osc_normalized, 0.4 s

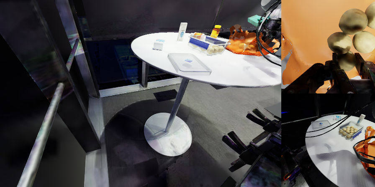R 503 -512 26, -6 -18 -98, 64 -76 10, 34. Camera 300 522 226, 63 -44 -64, -54 -84 4

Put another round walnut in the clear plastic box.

[0.045, 0.099, 0.514, 0.022, 0.009, 0.074, 0.99]
